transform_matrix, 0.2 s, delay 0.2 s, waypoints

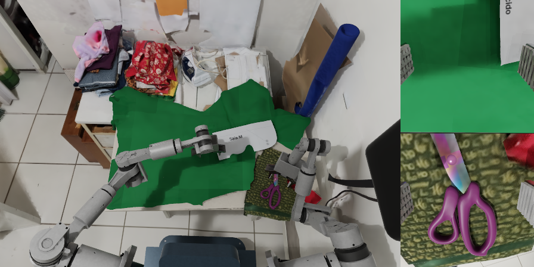R 367 -333 47, -8 4 -100, -44 -90 0, 81. L 481 -24 57, 14 -11 -98, 11 -99 12, 81. Camera -44 -7 1256, 47 2 -88, 3 -100 -1
right matrix: 0.897 -0.436 -0.077 0.367 -0.435 -0.900 0.035 -0.333 -0.084 0.002 -0.996 0.047; gripper: 0.081
left matrix: 0.984 0.107 0.142 0.481 0.123 -0.987 -0.107 -0.024 0.128 0.123 -0.984 0.057; gripper: 0.081

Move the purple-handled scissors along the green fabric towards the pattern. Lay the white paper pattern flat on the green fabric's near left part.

right matrix: 0.898 -0.435 -0.073 0.368 -0.433 -0.901 0.034 -0.333 -0.080 0.002 -0.997 0.047
left matrix: 0.950 0.220 0.223 0.504 0.249 -0.962 -0.110 -0.060 0.190 0.160 -0.969 0.057
